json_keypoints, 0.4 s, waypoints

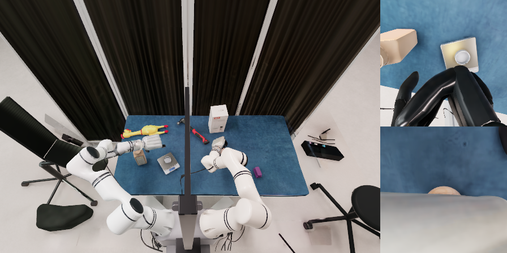R 494 -197 37, -11 -6 -99, 99 1 -11, 58, tips -32 89 122, -47 137 136, -39 76 79, -52 77 65, -65 78 52. L 426 213 166, -8 -4 -100, 34 -94 1, 76, tips 25 79 132, 42 141 142, 35 76 81, 48 79 68, 64 75 59. Camera -161 2 1246, 57 1 -82, 2 -100 1
{"right": {"points": [507.5, -189.3, 156.5, 455.6, -197.4, 41.8, 533.1, -196.4, 33.2], "thumb": [-32.4, 89.1, 122.4], "index": [-47.1, 136.8, 136.1], "middle": [-39.4, 76.4, 79.0], "ring": [-52.0, 77.1, 65.2], "little": [-65.0, 77.8, 52.0]}, "left": {"points": [435.6, 217.4, 285.4, 442.6, 167.5, 166.4, 410.3, 257.8, 165.2], "thumb": [24.7, 78.6, 132.2], "index": [41.5, 141.5, 141.6], "middle": [35.5, 76.5, 81.4], "ring": [48.3, 78.6, 67.9], "little": [64.0, 75.4, 58.5]}}

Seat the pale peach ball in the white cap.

{"right": {"points": [507.8, -189.9, 156.6, 478.9, -197.5, 39.3, 510.7, -197.3, 35.8]}, "left": {"points": [437.9, 236.2, 313.7, 447.5, 184.0, 194.2, 412.8, 281.6, 193.7], "thumb": [24.5, 79.4, 131.6]}}
